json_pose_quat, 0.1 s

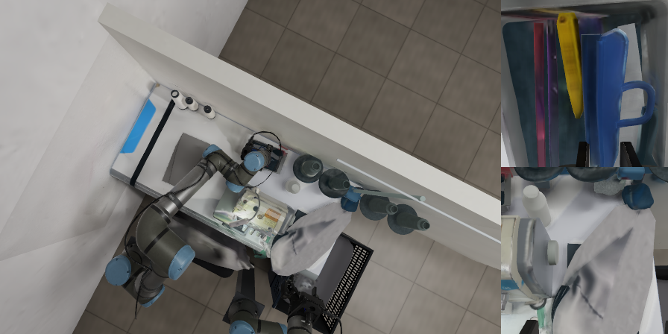R 374 -368 574, 48 -1 -88, -1 -100 1, 88. L 760 -48 224, 25 -13 -96, 97 4 25, 25. Camera 621 -26 1615, 4 2 -100, 46 -89 0
{"right": {"position": [0.374, -0.368, 0.574], "rotation": [0.005, 0.969, -0.006, 0.246], "gripper": 0.088}, "left": {"position": [0.760, -0.048, 0.224], "rotation": [0.136, 0.692, 0.708, 0.041], "gripper": 0.025}}

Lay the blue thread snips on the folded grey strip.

{"left": {"position": [0.748, -0.031, 0.270], "rotation": [0.137, 0.692, 0.708, 0.041], "gripper": 0.000}}
